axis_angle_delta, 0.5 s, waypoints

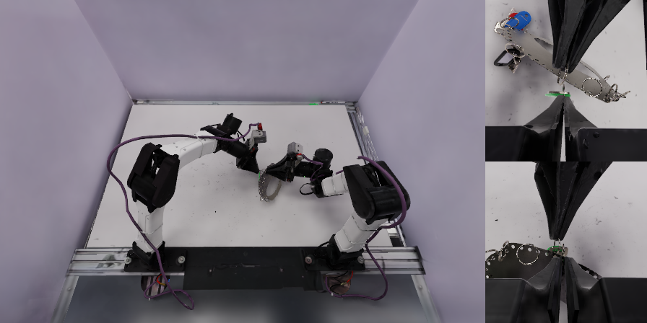R 300 -94 110, 19 98 -6, 98 -19 -5, 2. L 305 -48 111, -21 -84 -49, -91 -1 42, 3. Camera -110 11 854, 52 -1 -86, -1 -100 0

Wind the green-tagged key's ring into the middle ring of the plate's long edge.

right position: 0.0 0.0 0.0; rotation: -0.16 0.99 0.03 0.1; gripper: 0.0
left position: -0.1 -0.5 -0.3; rotation: 0.47 -0.33 -0.82 0.4; gripper: 0.0
